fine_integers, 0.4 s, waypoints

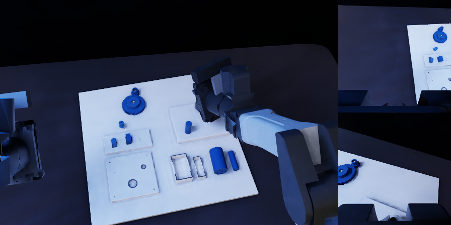R 549 -161 39, 77 35 -53, 41 -91 0, 10. L 346 210 190, 63 1 -78, 2 -100 0, 23. Camera -3 3 823, 57 -9 -82, -15 -99 0
54866,-16105,3855,-25287,-5360,-13924,969,34606,20994,18998,-29562,-256,-10453,2266

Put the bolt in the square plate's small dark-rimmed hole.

55463,-16026,11534,-24711,-5498,-14953,0,34616,21017,18983,-29547,-254,-10450,2274
